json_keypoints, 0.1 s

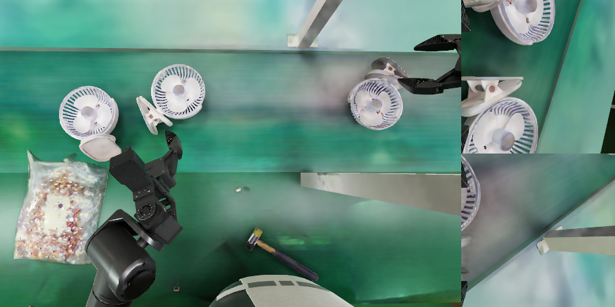R 546 -363 156, 31 58 -76, 86 -51 -3, 92. L 365 279 124, 73 28 -62, 39 -92 5, 92. Camera 278 92 782, 7 -3 -100, 0 -100 3
{"right": {"points": [509.2, -432.0, 247.0, 497.6, -334.4, 158.2, 594.5, -391.2, 154.3]}, "left": {"points": [276.5, 245.3, 198.3, 386.7, 227.3, 126.9, 342.5, 330.5, 121.2]}}

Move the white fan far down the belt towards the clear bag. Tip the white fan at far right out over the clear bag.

{"right": {"points": [512.8, -467.9, 240.4, 497.0, -376.5, 145.7, 593.2, -434.4, 140.5]}, "left": {"points": [276.5, 245.2, 198.3, 386.8, 227.3, 126.9, 342.6, 330.5, 121.3]}}
